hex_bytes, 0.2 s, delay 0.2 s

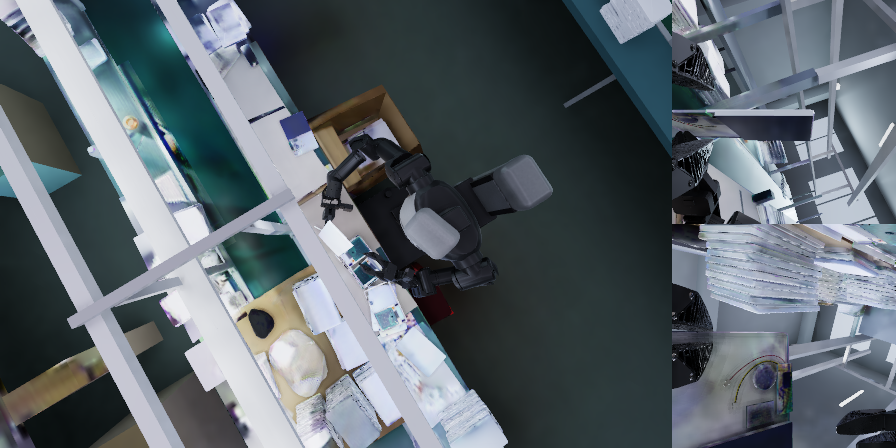R -50 1354 4, -8 -26 -96, 24 -94 23, 8. L 123 1234 -85, -88 -12 47, 41 32 85, 44. Camera 1529, 0 100 6, 100 0 0

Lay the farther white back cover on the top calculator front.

800800800800800800FFF80A7DA8E77037E77F1868
